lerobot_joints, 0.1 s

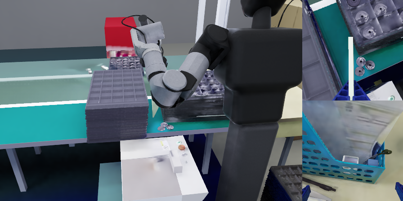R joints 1 -49 -14 -126 -50 61 -86, 444 -334 235, 79 19 -58, 26 -97 4, 103. L joints 49 42 85 -140 114 87 115, 170 391 348, 58 -24 -78, -39 -92 -1, 5. Camera -939 559 813, 87 -11 -48, -13 -99 0
{"right_j1.pos": 0.7, "right_j2.pos": -49.1, "right_j3.pos": -13.6, "right_j4.pos": -126.1, "right_j5.pos": -50.1, "right_j6.pos": 60.7, "right_j7.pos": -86.1, "right_grip.pos": 100, "left_j1.pos": 49.3, "left_j2.pos": 41.9, "left_j3.pos": 84.9, "left_j4.pos": -140.2, "left_j5.pos": 113.7, "left_j6.pos": 86.8, "left_j7.pos": 114.7, "left_grip.pos": 5}

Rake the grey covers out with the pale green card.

{"right_j1.pos": 0.7, "right_j2.pos": -49.1, "right_j3.pos": -13.6, "right_j4.pos": -126.1, "right_j5.pos": -50.1, "right_j6.pos": 60.7, "right_j7.pos": -86.1, "right_grip.pos": 100, "left_j1.pos": 48.9, "left_j2.pos": 46.1, "left_j3.pos": 88.5, "left_j4.pos": -137.0, "left_j5.pos": 116.6, "left_j6.pos": 85.5, "left_j7.pos": 110.5, "left_grip.pos": 0}
